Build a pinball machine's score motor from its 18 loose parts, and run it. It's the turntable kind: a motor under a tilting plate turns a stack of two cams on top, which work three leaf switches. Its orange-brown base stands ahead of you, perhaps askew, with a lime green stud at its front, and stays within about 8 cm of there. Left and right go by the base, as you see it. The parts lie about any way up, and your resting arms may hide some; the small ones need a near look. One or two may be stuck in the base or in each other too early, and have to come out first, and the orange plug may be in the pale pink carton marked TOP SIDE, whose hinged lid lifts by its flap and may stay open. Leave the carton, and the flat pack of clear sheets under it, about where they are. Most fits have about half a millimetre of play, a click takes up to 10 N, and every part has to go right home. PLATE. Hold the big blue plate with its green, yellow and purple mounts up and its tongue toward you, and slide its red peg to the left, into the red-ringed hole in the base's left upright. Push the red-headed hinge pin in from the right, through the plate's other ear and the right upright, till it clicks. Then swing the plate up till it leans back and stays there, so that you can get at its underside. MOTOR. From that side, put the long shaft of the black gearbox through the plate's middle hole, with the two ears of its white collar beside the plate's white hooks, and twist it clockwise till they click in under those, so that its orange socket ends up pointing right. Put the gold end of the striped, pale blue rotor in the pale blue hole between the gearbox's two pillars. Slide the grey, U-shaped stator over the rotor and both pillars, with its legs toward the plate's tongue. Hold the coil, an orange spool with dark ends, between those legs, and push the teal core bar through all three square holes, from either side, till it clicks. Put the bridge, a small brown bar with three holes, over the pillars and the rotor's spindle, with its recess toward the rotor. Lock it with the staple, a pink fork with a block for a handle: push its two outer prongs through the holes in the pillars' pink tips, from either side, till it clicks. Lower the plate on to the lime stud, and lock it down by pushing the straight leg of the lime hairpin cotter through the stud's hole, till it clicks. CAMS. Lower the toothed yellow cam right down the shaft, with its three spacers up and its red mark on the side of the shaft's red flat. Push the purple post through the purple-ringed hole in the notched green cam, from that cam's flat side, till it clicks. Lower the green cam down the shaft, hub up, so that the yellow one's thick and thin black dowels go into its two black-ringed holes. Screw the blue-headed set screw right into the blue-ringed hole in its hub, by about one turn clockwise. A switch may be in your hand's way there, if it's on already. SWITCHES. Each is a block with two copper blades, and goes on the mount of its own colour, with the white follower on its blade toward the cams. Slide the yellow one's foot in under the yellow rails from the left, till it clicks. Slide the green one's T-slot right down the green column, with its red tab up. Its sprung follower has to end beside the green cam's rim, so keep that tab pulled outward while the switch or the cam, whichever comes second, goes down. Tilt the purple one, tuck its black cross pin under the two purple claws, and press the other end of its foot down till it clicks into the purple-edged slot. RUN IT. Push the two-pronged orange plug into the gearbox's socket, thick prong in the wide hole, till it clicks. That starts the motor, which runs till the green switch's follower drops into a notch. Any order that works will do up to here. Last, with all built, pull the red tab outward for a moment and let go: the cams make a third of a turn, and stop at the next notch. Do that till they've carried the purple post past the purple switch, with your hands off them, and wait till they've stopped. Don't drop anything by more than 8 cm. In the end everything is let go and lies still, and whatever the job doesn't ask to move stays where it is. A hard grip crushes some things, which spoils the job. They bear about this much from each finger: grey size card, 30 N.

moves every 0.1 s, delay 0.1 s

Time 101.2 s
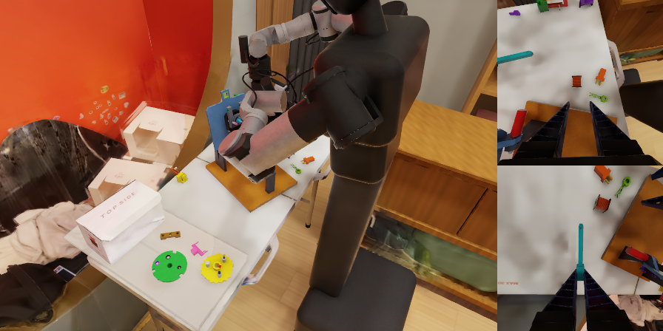C543 R517709549513598483468488406014e572615557 L539717508534586537575499434041e501651420

R506467489493456511490 L507526517
R504469490494456512490 L506516510
R505472490494456512490 L502507505
R505473491495456513490 L502502502
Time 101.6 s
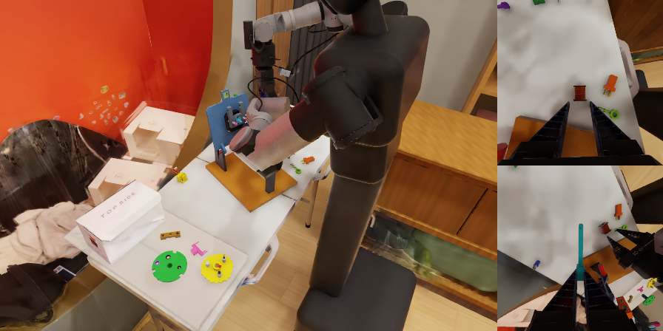C543 R519696544509598480536478409014e578609562 L542726514533587537575500434041e507654426

R505475492496456514490e515496506
R505476492496456514490e514498505
R506479493497457514490 Le495495503
R506479494498457514490 Le494494503
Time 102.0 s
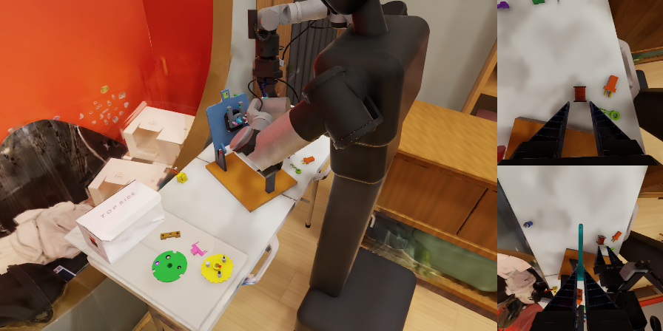C543 R522686541503598478588487454014e584606564 L542726515533587537575500434041e507654427

R506481494499456514490 L498500499
R505481495499456515490
R505483496499457514490
R505484496500457514490
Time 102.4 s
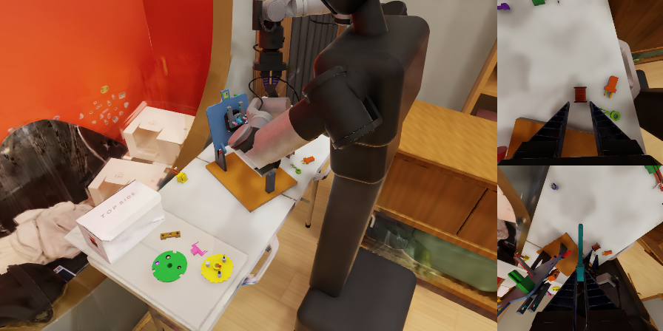C543 R524678540496597476598509519014e588604565 L542726515533587538575501434041e506652427

R504485495500457515490
R504486496501457515490
R503488496501457515490 Le495494503
R502489495501456515490 Le495494503
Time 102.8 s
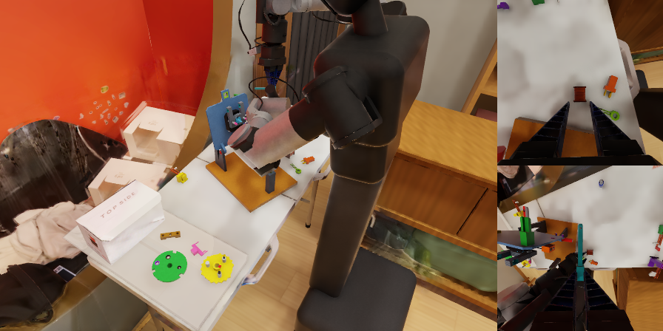C543 R525673538491596473561527575013e591603566 L542726515533587537575500434041e505652427

R501490495502457515490
R500491494502457515490
R498494493502460513490e499508499
R497497492502463512490e496510499
